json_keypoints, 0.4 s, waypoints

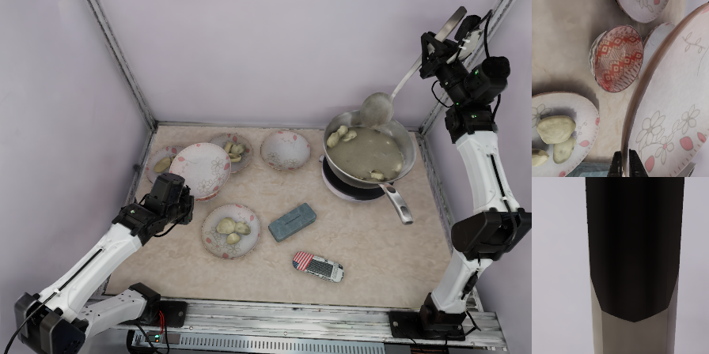R 577 -320 532, 87 41 28, 44 -89 -6, 9. L 291 297 189, 66 -12 -74, 74 -4 67, 3. Camera -127 42 965, 54 4 -84, 5 -100 -1
{"right": {"points": [472.4, -368.9, 498.4, 570.1, -306.7, 532.9, 582.9, -332.5, 531.1]}, "left": {"points": [211.2, 311.0, 277.8, 299.5, 296.4, 196.9, 282.3, 297.4, 181.4]}}

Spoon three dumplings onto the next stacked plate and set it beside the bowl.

{"right": {"points": [472.4, -368.9, 498.5, 572.1, -310.7, 532.6, 581.0, -328.5, 531.3]}, "left": {"points": [150.7, 381.1, 258.3, 231.1, 381.5, 168.6, 215.2, 380.9, 156.6]}}
